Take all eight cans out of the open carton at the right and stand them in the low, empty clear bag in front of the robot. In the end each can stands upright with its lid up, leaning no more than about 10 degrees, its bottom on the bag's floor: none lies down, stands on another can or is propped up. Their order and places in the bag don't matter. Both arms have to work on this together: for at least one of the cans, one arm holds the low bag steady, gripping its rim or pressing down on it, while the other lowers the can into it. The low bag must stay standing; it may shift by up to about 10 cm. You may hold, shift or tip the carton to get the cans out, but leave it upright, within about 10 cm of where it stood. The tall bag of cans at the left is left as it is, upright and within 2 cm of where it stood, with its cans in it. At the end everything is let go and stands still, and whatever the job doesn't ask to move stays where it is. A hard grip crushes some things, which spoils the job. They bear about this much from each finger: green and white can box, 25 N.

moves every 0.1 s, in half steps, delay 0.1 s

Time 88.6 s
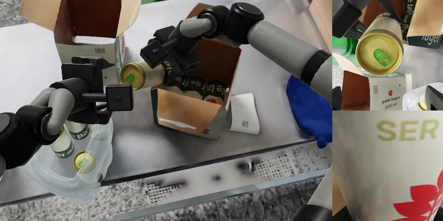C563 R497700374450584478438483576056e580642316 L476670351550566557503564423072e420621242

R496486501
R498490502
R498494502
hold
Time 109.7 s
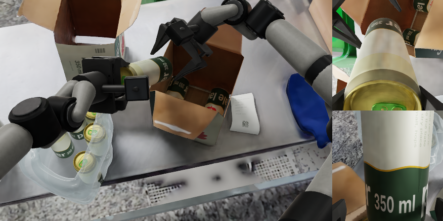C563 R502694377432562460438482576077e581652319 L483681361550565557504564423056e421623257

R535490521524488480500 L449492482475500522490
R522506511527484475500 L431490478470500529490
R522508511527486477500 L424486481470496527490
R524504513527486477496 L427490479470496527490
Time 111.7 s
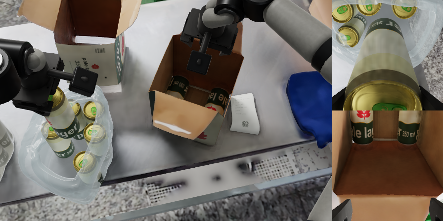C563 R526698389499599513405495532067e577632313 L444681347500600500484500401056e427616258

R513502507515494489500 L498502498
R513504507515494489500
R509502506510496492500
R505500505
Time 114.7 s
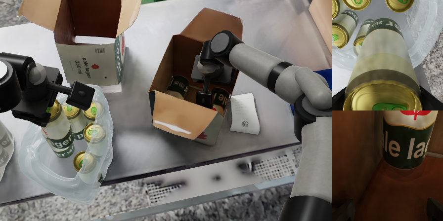C563 R541746396535592516409529531062e566655324 L440691346497600497481497402056e427617260

R497538495 L501502506
R496530497 L501502506
R495524497 L501504506502502500490
R496520497 L501502506
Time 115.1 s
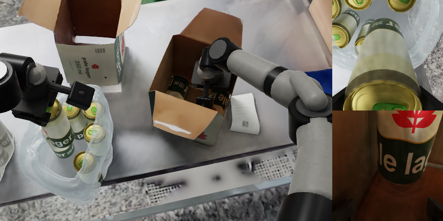C563 R541752395535592515410529531062e565658325 L440691346497600498481497402056e427617260

R496518499 L501502506
R496518499 L499502506
R498520498 L497502505
R498516498 L497502505
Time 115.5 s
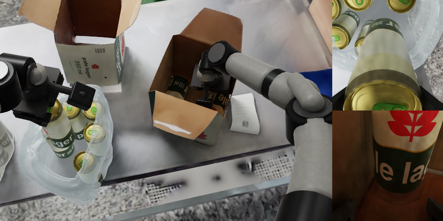C563 R541755395535592516409529531062e565660325 L440692346497600498481497402056e427617260

R498510498 L499502506
R498508498 L499500506
R498506498 L499500506
R498506498 L499500504
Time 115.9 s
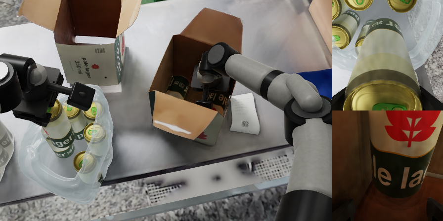C563 R541756395535592516409529531062e564661325 L440692347497600498481497402056e427618260

R498504498
R498504500
R500504498
R500504498
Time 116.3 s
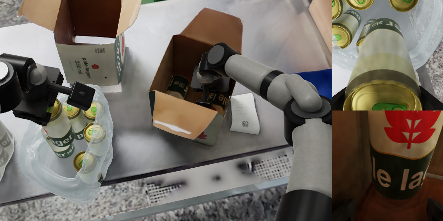C563 R541757395535592515409529531062e564661325 L440692347497600499480498402056e427618260

hold
hold
R502516500 L502526502
R504530501 L502554502
R503536496 L502574498
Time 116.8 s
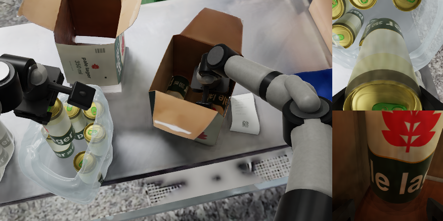C563 R541759395535592515409529531062e563662325 L440694348496600501480500402056e427618261

R499534496 L501580494
R498522500 L505564497
R497518504 L506560499
R495518503 L504566499
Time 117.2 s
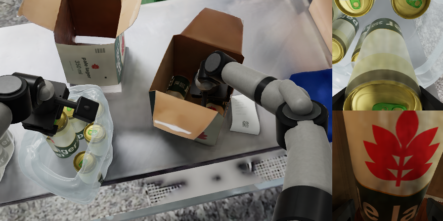C563 R541765394535592515409529530062e562666326 L440708348497600499480499402056e425622266

R495520503 L503574495
R498520500 L501574494
R500520498 L503574496
R500516498 L502558500
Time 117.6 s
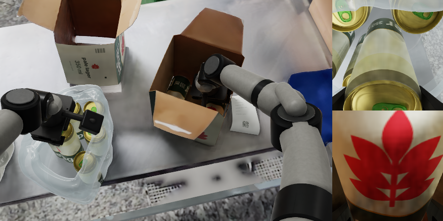C563 R541768395535592515410529531062e560668326 L440722347497600499479498402056e424627271

R500512498500502500480 L500558498
R498506500500502500480 L498562498
R498500502500500500487 L498560498
R496498501500500500487 L501552494
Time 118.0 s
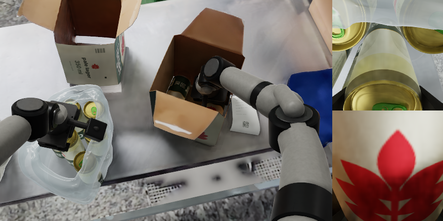C563 R542770395535592515410530531056e559670326 L440732348497600500479499402056e424631275

R493468503500500500487 L500536498
R491438504 L500522500
R490436508 L498512500
R499426516504500501490 L498506500502500502514
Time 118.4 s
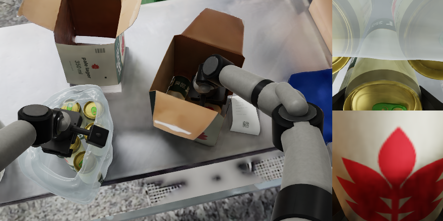C563 R539766394534593515409529530056e561667326 L440741347497600499479498402056e423635278

R498424508504502503490 L498502500502500502507
R492410509503502505490
R496434511
R500436510507502507490 L501502496
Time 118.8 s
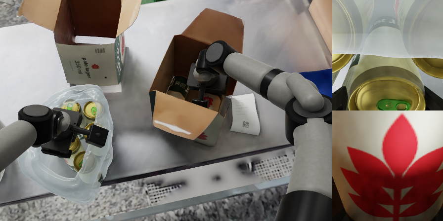C563 R538753395532593516409526531056e565659325 L440741348496600500479499402062e423636278

R495430503505502515490
R492410511508502520490 L501500496
R497430516507502514490
R491414515511502518490 L500468498
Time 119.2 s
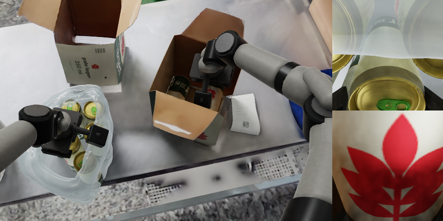C563 R538744395526595517407519533056e570653323 L440741348496600500479499402062e423636278

R480390508511502529490 L498438498
R479362514511502525490 L500402500
R490356520511504515490 L498386502
R485360511507502507490 L516380503506498489500e493460442
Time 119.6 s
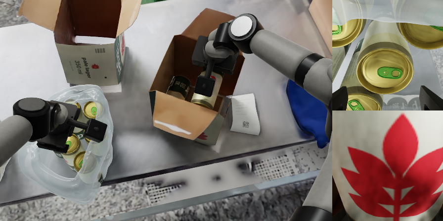C563 R535724397511597522406503535056e576643318 L440728348494600500479499402062e424629273

R479364504 L530382504514496482500e490468437
R461394492498502508490 L533410498516494481500
R445428479493508513490 L533434498516494481500
R443456468489508512490 L536446503515494478500
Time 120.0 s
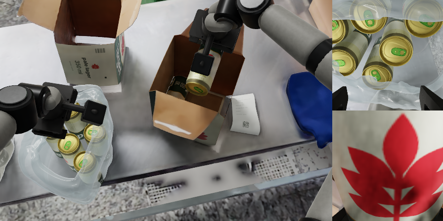C563 R531704397508597522407500536056e576635314 L445709348503600508481508402062e423623263

R440468465489508514490 L534452505516494479505
R430474464490508518490 L533450507518494481505
R424480460488508518490 L534454503516496481500
R448482473492506511490 L522466504511496486500
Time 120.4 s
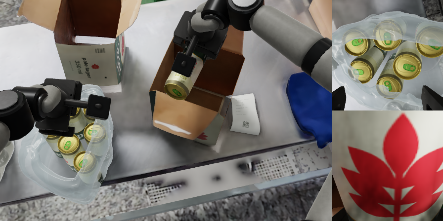C563 R519701389498599512410493544056e575633314 L453700349517597519487522403066e422622256

R451484472491506513490 L522466504513496484500
R440484465488510518490 L534458505516496481500
R434484460486510520490 L540450504518496479500
R449486469484512519490 L542442506521494478505
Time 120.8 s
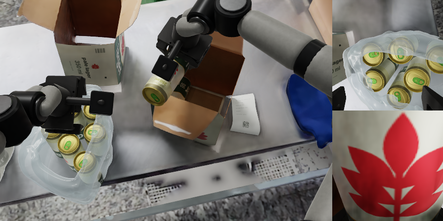C563 R509701382490599503414490551056e574634315 L458693349526592529492532406066e421621252

R456486475481514525490 L546438505524494474505
R470486486488510520490 L532452504518496481500
R475486491488510520490 L532452504516496481500
R479484492485514522490 L536450505517494477500
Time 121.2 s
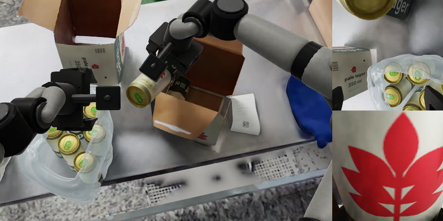C563 R502701377478597493420486558056e575635315 L466684350537583542501544410070e421621246

R483484495488512520490 L536450503518496481500
R488484498491510516490 L526460503513496484500
R486482499491508515490 L524464503511496486500
R484482499493506513490 L522468502511498488500
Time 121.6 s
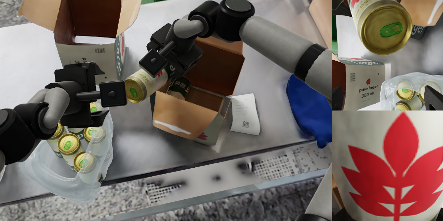C563 R500701376467594486426484566056e576637316 L472677351545574551509553415070e421621244

R486482499496506511490 L520472502510498490500
R490484500496506511490 L514476503508498491500
R491482502496504509490 L512478500506500491500
R490482500498504510490 L510480502505500493500
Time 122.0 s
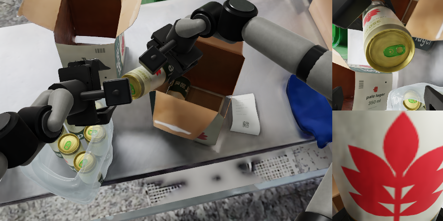C563 R499701375463591484430483569056e577638316 L475673351548569555513556418070e421621243

R490482500498502508490 L508484502505498495500
R486480499493508515490 L506488501
R481480494485512522490 L504490501
R484482497488512520490 L502492500
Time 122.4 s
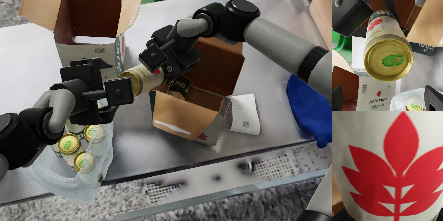C563 R498700374456588480434483573056e578639316 L476671351550566557515558420070e421621242

R490484500494506511490 L502492500
R491482502499502506490 L502492502
R491478502 L500492502
R492480500 L500494502
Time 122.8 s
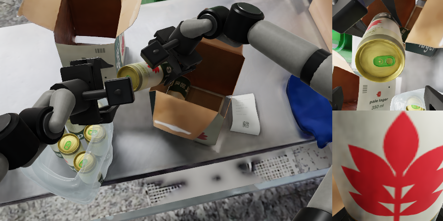C563 R497701374451584478437483576056e579641316 L477671351550566557515558420070e421621242

R492482500
R493486503
R496490501
R498494502
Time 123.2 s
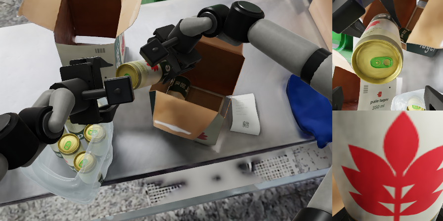C563 R497699374450584479438482576056e579641316 L477670351550565557515558420070e421621242

R498496500
hold
hold
hold
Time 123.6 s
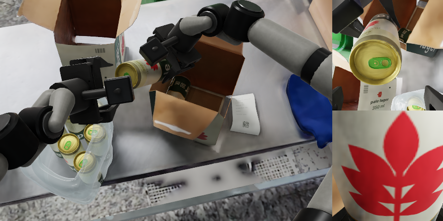C563 R496698374449583479438482576056e579640316 L477670351550565557515558420070e421620243

hold
L513504515498500502500
L527510530495500505500
L537524540495502505500
L542542537493502503500
L529540528
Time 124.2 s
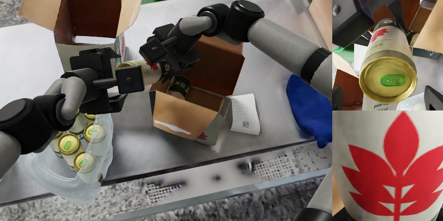C563 R496698374449583479438482576056e579640316 L481672357548567556514558420070e422620250

L523528519
L510514510500502500492
L501510506500500500492
L500506502500500500478
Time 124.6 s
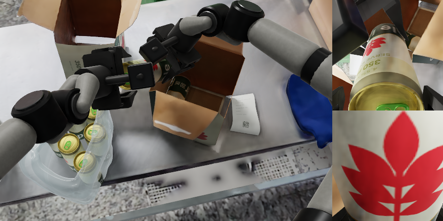C563 R496698374449583479438482576056e579640316 L484676360549568555514556419065e422621257

L500504502500500500483
L500502500500500502490
L498502500500500502490
R502502498500498500523 L500502500500500500490
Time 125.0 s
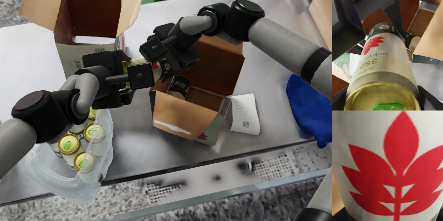C563 R496698375449583479439482577056e579640316 L484676360549568555515556419056e422621257

R502502498500498500523
R502504500500500500518
R502506500
R502508498 L500494502
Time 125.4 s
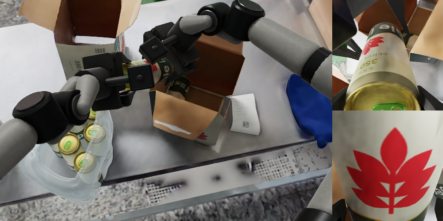C563 R496697374449583479438481576077e579640316 L484678360548569555515555418056e422621257

R502506498 L500494502
R502506498 L502494502
R519480506 L502494500
R534454513500500498500 L500494502
R543438519 L502496500
R536458525512494490500 L484496489491488502490
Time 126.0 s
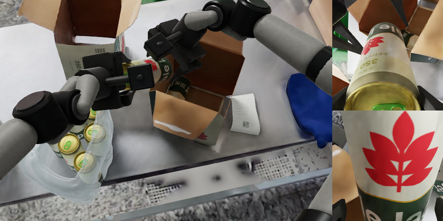C563 R500693375449583479438482576077e580639315 L484678360548568555515555418056e422621257

R530492524520486480500 L464498475481476502490
R526512524522482474500 L456500465475472503490
R519514518522482474500 L452502464473470503490
R520512520522482474495 L456502465473470503490
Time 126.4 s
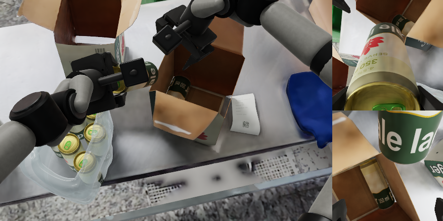C563 R506691380461591486430481568077e579636314 L477677357538575554527547416056e423619253

R520510520524482474495 L458502463473470503490
R523518519522484474494 L458502463473470503490
R523518519522484474500 L458500465475472501490
R522516521522482474500 L456500467475470501490
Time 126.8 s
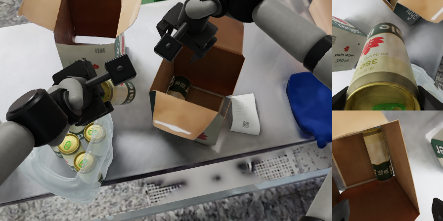C563 R510693384479598497419484556071e576634315 L469677350524585546545532417056e425616250

R522514521522482474500 L456502465473470503490
R522516523522484474500 L456502465473470503490
R520514522522484474500 L460504467473470501490
R520514522521482476494 L462508466473470501490
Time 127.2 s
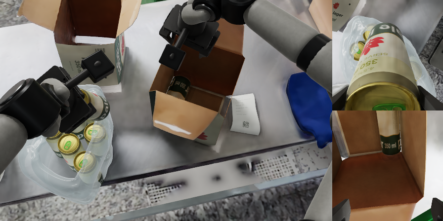C563 R515696388497599510411493545070e574633315 L458677343513593536563521425056e427614249

R520514522523482476494 L462508466473472501490
R512510513513488484500 L462510464473472501490
R502504502505494495500 L460512464473470501490
L464514466473472501490
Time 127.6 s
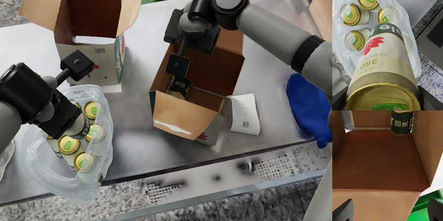C563 R518698391508597521407500536064e573632315 L450678337505597522577510437056e428613251

R502498502 L467514469477476502490
L475512475482480500490
L487512481488488500490
L487510485490490500490e518490504
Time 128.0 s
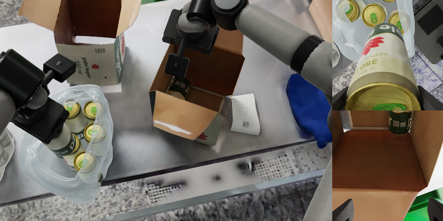C563 R517698392508597522406499535064e573632315 L444679333501599511586504449056e430612254

L487512483488490500490e522488502
L489508484488490500490
L496502487492492498490
L493508482490492498490
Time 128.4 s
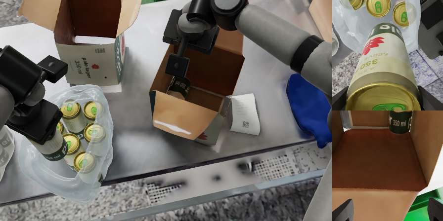C563 R517698392508597522406500535064e572632315 L441680331499600506589503454056e433611254

L487508483490490498490e520490502
L487508485488490498490e524486503
L498504489492494498490
L507500497
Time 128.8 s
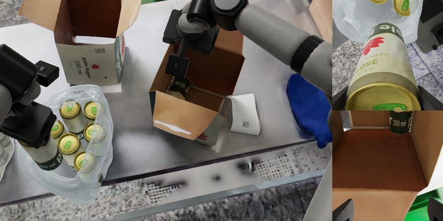C563 R517698392508597522406500535064e572632315 L438681329499600500591501459056e435609255

L501504494
L497506493
L497506493
L497506493
L499504496
L501502496
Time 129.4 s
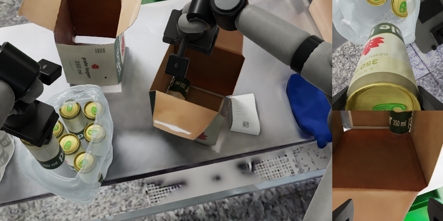C563 R517698392508597522406500535064e572632315 L439680329499600500591500459056e436609255

hold
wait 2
R500528512503502507500 L500506500
R499556524505504513500 L500512500
R503578525505506515500 L498514500
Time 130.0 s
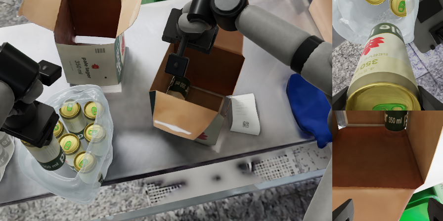C563 R517698393506597524406497534064e573632315 L439681329500600500591500459056e436609255

R507564514502504511500 L498512502e515492499
R505556517502504511500 L500512502e518490500
R501558525505504513500 L501506504
R500572529507506516500 L507504505
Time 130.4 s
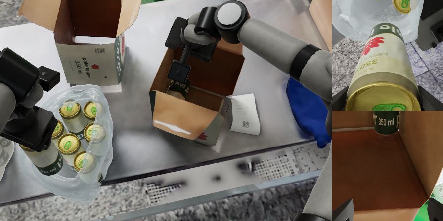C563 R517710397498596528408488536064e574638317 L438684328499600498592500460056e437608256

R499558516504504511500 L502508502
R500560510500502508495 L498510502
R496568511502502509495 L500514502e512496502
R495578513502502509500 L500516502e514494503
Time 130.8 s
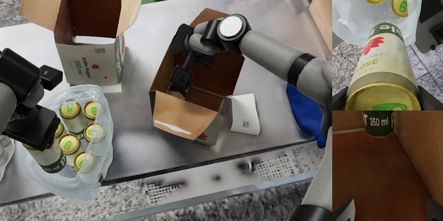C563 R518722401491594532410479538062e575645319 L439685328500600499592500460056e438608256

R495560505 L500506502
R494560501 L503502507
R491564504 L501508504
R489576502500502502500 L499512504
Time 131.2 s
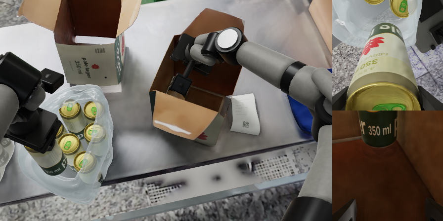C563 R518735404488593534411475538059e573652322 L439687328500600499592499460056e439608256

R491562496 L498512502
R491550496 L498512500
R494544501 L500510500
R494540501 L500510500e510496502
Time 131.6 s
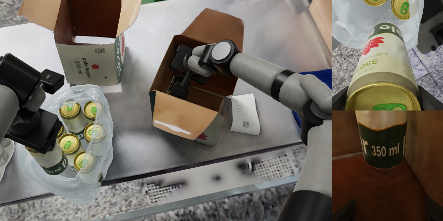C563 R517745404488593534411475539059e571658323 L439689329500600499592500460056e439608257

R493536496 L500508500e510496502
R492526500 L502502502
R496522501 L503498507
R494520499 L503500505
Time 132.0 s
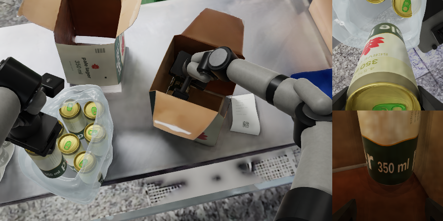C563 R517753404488594533411475538059e569663324 L438691328499600498592500460056e440608257

R494516501 L503500505
R494516501 L501502504
R496516501 L501502504
R493512503
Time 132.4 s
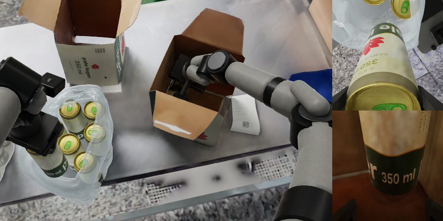C563 R517756403489594533411476538059e568664325 L439691328500600498592499460056e440608257

R495506503
R493500503
R493498503
R493498503
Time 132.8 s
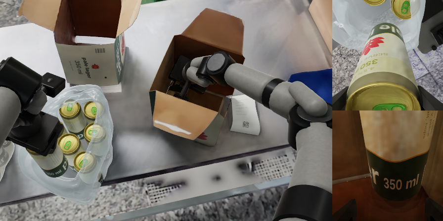C563 R517758403489594533411476538059e567665325 L439691328500600498592500460056e440608258

R493498503
hold
hold
hold
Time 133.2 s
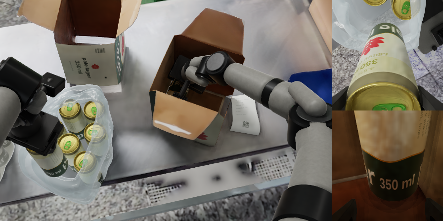C563 R517757404488594533411475539059e567666325 L439691329500600499592500460056e440608258

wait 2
R491514504 L500526502500500502490
R482530507 L499554504
R482536500 L500576498
R487534493 L496584489
R496524497 L500568490
